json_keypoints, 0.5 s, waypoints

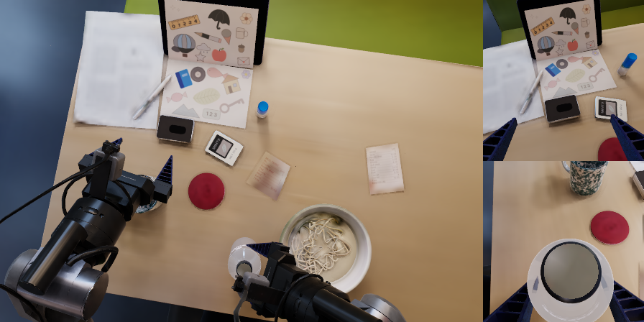R 247 -15 156, 10 70 -71, 99 -13 0, 66. L 436 217 216, 79 -13 -60, -16 -99 0, 103. Camera 407 16 904, 6 2 -100, 18 -98 -1
{"right": {"points": [235.3, -98.7, 241.1, 204.1, -9.2, 155.8, 289.8, -20.8, 156.1]}, "left": {"points": [341.1, 232.7, 288.6, 425.7, 156.0, 216.7, 445.7, 277.8, 216.2]}}

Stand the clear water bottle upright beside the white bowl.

{"right": {"points": [359.6, -136.0, 241.8, 371.0, -48.6, 157.3, 412.7, -65.4, 157.4]}}
